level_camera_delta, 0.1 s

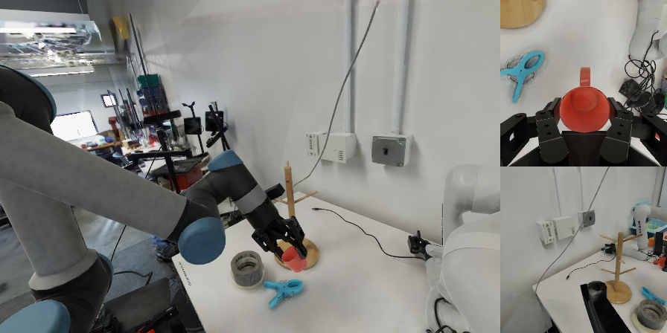R 48 382 408, 47 86 -21, 74 -51 -43, 54. Camera 576, -5 32 95, 99 15 0

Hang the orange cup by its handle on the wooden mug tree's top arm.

R493479516507516486460
